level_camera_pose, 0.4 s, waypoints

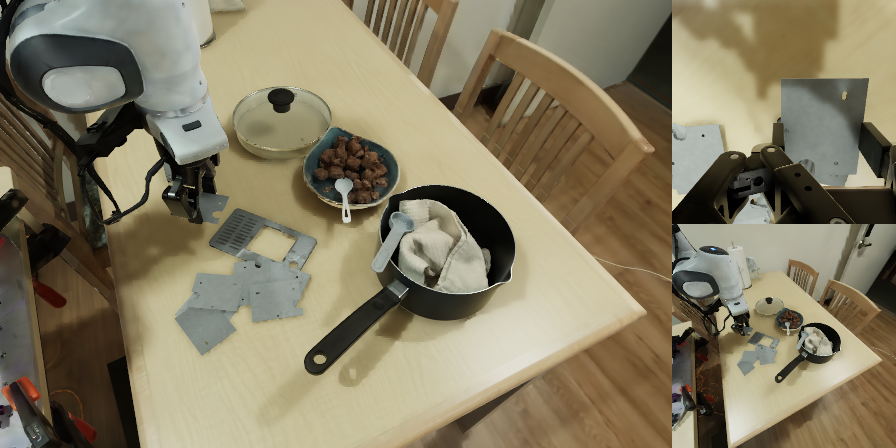R -194 514 436, -4 100 2, 18 -1 98, 58. Camera 586, 3 79 61, 100 -4 0
R452629359496600502518499598058

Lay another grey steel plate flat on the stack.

R438629389499600500474500597045
